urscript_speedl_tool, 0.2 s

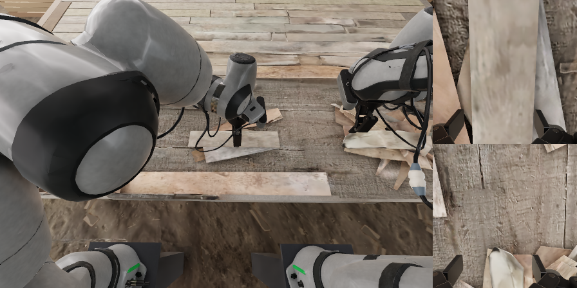R 451 553 375, 8 100 -1, 10 0 100, 90. L 83 697 389, 4 99 -13, -3 -13 -99, 90. Camera 706, 0 89 46, 100 0 0

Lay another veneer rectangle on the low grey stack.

speedl(in_tool([0.000, 0.000, 0.000, 0.00, 0.00, 0.00]), a=5) # right
rq_move(1) # right
speedl(in_tool([-0.001, 0.002, 0.014, 0.00, 0.00, 0.00]), a=5) # left
rq_move(0) # left
